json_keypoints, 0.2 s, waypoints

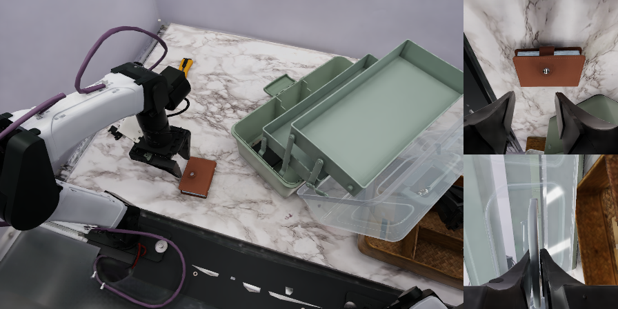R 263 -316 153, 87 46 -17, -12 -15 -98, 7. L 179 235 91, -5 2 -100, 100 0 -5, 45. Camera -119 0 714, 49 16 -85, 30 -95 -1
{"right": {"points": [158.9, -371.5, 174.2, 264.8, -313.9, 166.8, 261.6, -317.9, 140.0]}, "left": {"points": [185.2, 233.0, 211.0, 211.4, 235.2, 89.5, 146.5, 234.8, 92.8]}}

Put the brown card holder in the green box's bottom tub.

{"right": {"points": [158.7, -371.3, 174.2, 264.2, -314.2, 163.1, 261.8, -317.1, 143.5]}, "left": {"points": [190.3, 234.3, 208.1, 221.5, 235.7, 87.6, 155.5, 231.9, 88.6]}}
